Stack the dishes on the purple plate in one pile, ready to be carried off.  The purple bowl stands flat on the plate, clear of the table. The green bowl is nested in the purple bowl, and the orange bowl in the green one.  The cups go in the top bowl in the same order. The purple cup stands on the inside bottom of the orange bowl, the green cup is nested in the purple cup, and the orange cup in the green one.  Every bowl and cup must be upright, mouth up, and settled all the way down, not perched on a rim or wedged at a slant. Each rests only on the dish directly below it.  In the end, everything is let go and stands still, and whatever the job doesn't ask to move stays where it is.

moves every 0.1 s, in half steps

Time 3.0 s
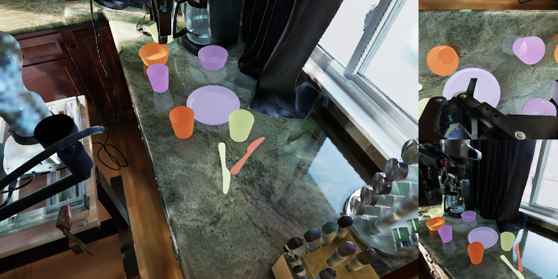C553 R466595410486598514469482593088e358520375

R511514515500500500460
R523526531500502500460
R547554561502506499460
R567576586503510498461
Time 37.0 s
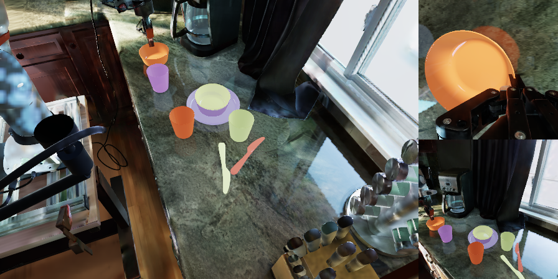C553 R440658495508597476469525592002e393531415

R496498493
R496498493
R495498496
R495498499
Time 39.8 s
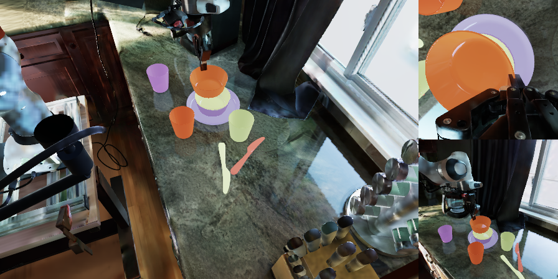C553 R495636427508597478471523593002e390523392

R524514498495494499498
R521502500495494499498
R519498501495496499498
R519498501495496499498
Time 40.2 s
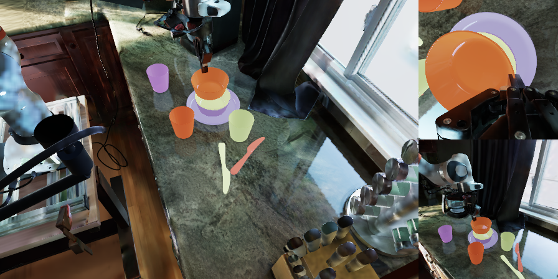C553 R496637426508597477470524592002e391524393

R517498502
R514500501
R512502500
R506504499
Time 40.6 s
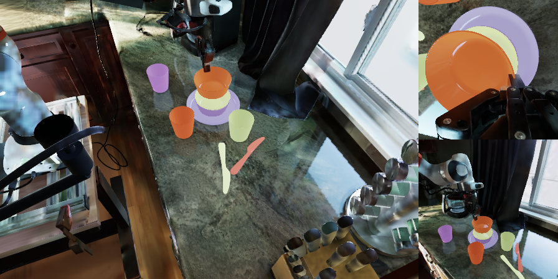C553 R498637427509597476468525591002e392524393

hold
hold
R496498498
R495496499
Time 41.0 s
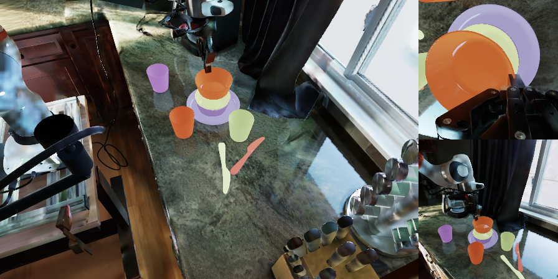C553 R498638427509597476468525591002e393525394

R495496499
R495496499
R496496498
R497498499
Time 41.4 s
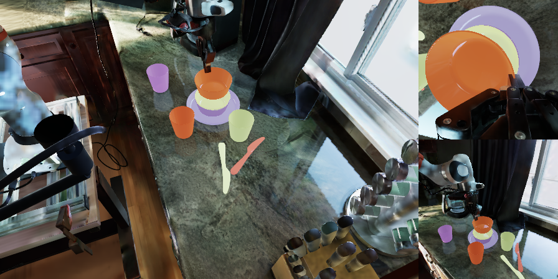C553 R498638427509597476468526591002e393525394

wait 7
R499518498
R500540500
R500562500
R503580501
R506580503
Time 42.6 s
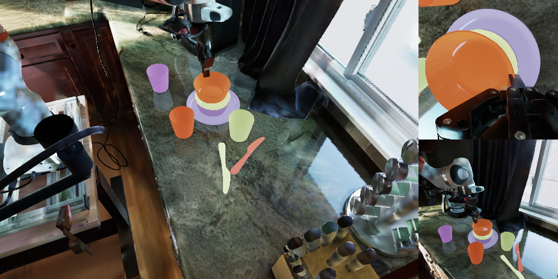C553 R497642426507597475468526591002e395525394

R508572502
R510550501
R510532501
R510518501504500495498
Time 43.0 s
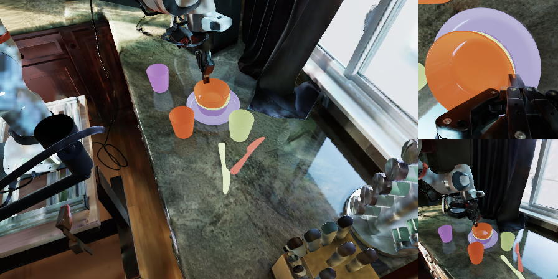C553 R497649427507597475468526591002e398527396

R510514501504500495498
R506514499
R503512498
R500508500502500499533
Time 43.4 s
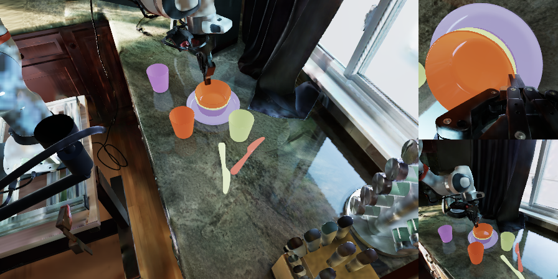C553 R498651426509597476468525591004e399527396

R501502502500500500533
R500500500500500500530
R500498500500500500520
R500498500500500500511
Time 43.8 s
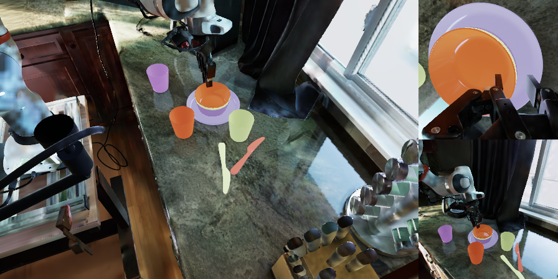C553 R498651426509597476468525591034e399527396

hold
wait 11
R497478502
R495456503
R463432517
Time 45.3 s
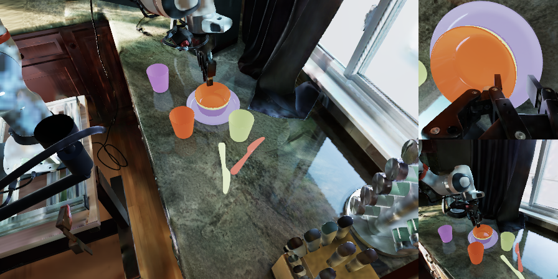C553 R499649427510597477469525592036e397526395

R430416531502500503500
R381416553506500506500
R340424568512502509500
R312440570515502510500
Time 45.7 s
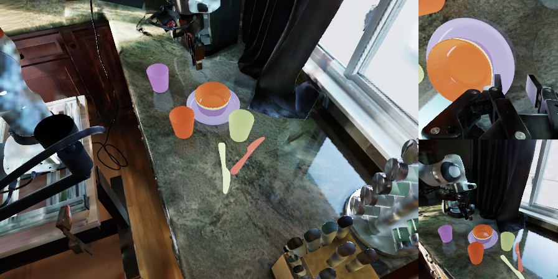C553 R487637436509598480468522592036e386523392

R301454568517502509500
R308476559514502508500
R315494552512502509500
R354524532508502507500
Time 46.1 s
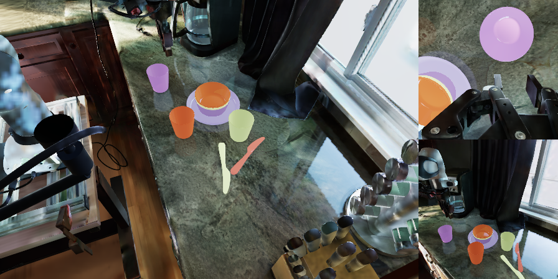C553 R461634447506599487467514593036e371520387

R390548518506502506500
R435544503505502504500
R463530501
R482514501
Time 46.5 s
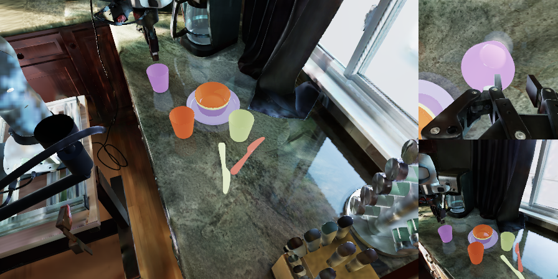C553 R452639448505599487467514593036e367519385

R489502504
R490500506
R490500506
R490500503
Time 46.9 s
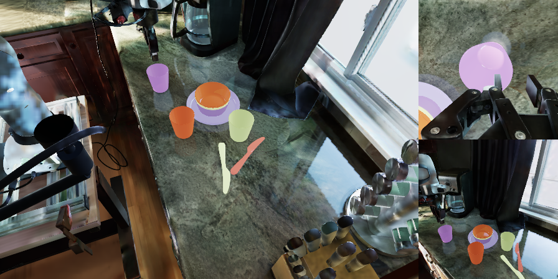C553 R451639448504599489468512594036e367519385

R492500502
R494498501
R496498500
hold
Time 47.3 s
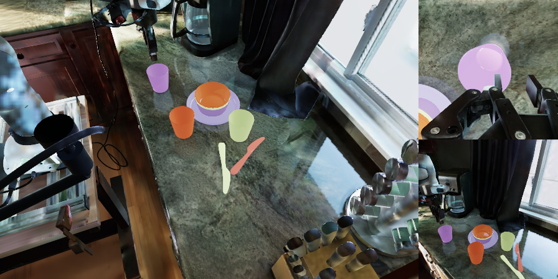C553 R450639448504599489468511594036e366519385

hold
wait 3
R502516499
R503530498
R502544496
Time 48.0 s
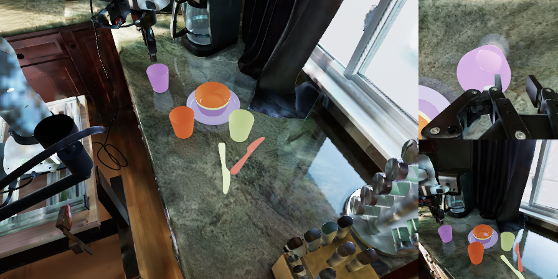C553 R450641448504599490468511594036e366519385

R506552494
R509552495
R511546496
R514534496
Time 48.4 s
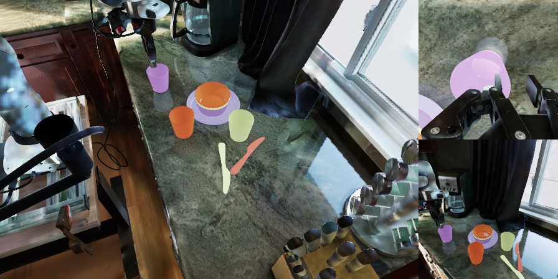C553 R449647448504599491467510594036e368519386

R516522495
R516514495497500499465
R515510494496500498465
R515508494496500498468
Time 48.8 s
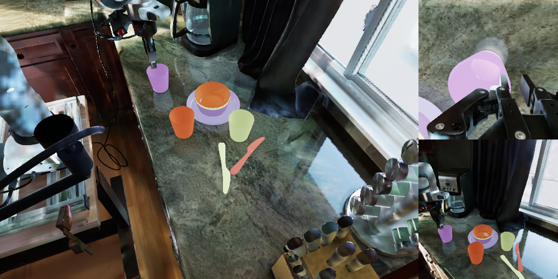C553 R449648448504599491467510594017e369520387

R513508495497500499478
R511506498497502499488
R507504500
R505504501
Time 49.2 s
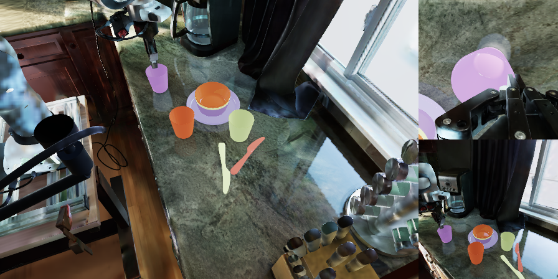C553 R450648447505599490467511594003e370520387

R504504502
R501504502
R499504503
R498504501
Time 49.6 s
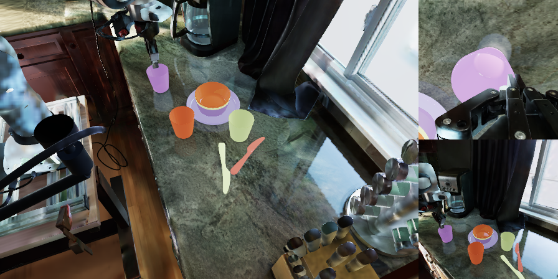C553 R451648447505599489468512594003e371520387

R497504499
R497482499
R499462498
R521432485
R542406473
R574388452
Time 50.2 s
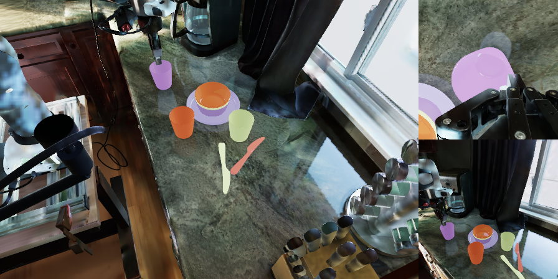C553 R455644447505599489469512594003e371520387

R596384435
R611392424
R619404422499494503497
R622420424499494505497
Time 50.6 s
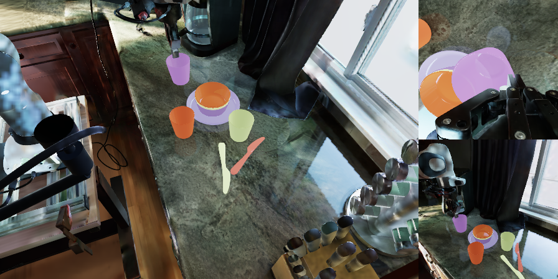C553 R474628435507599490471512595003e373520385

R628436430499494505497
R623460437499492505497
R617478443499492505497
R588506460498492508497
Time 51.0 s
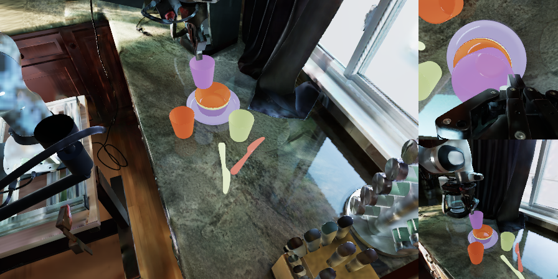C553 R493624423507599490471512595003e382521387

R562526475498494508497
R531520494500494507497
R512504505500492504497
R503486510503492501497
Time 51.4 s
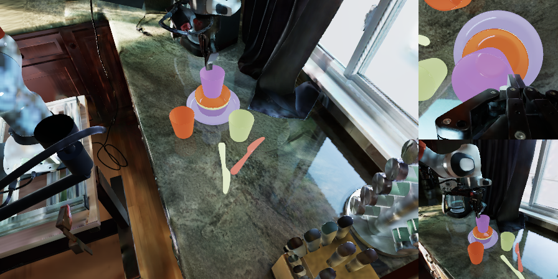C553 R499630420504599488471513595003e390523390

R499476510503492501497
R499474510503492498497
R496476509503494501497
R493480508
